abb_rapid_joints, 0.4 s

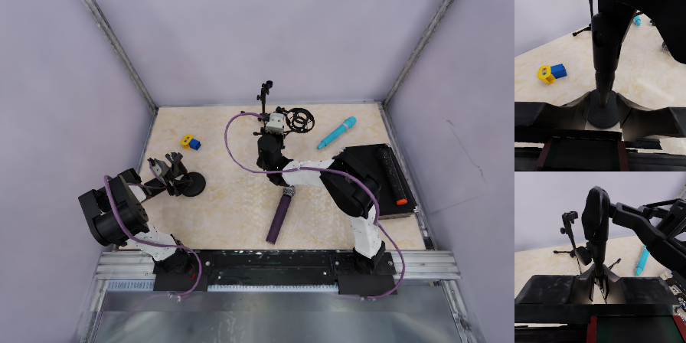R joints 47 119 72 47 63 -3, 459 -34 175, 96 -27 -2, -27 -96 5, 14. L joints 35 94 33 4 80 56, 311 329 78, 64 -75 -16, -76 -65 2, 56. Camera -109 18 862, 49 4 -87, 1 -100 -4
T_ROB_R: MoveAbsJ [47.5,118.7,71.6,47.3,63.3,-2.9], vmax, fine, tool0;
T_ROB_R: g_MoveTo 13.6;
T_ROB_L: MoveAbsJ [35.2,93.6,32.7,4.2,80.3,56.0], vmax, fine, tool0;
T_ROB_L: g_MoveTo 55.7;

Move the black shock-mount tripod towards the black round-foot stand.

T_ROB_R: MoveAbsJ [47.5,118.7,71.8,47.6,63.2,-2.3], vmax, fine, tool0;
T_ROB_R: g_MoveTo 0.0;
T_ROB_L: MoveAbsJ [34.7,92.8,31.5,7.4,80.4,53.1], vmax, fine, tool0;
T_ROB_L: g_MoveTo 55.6;
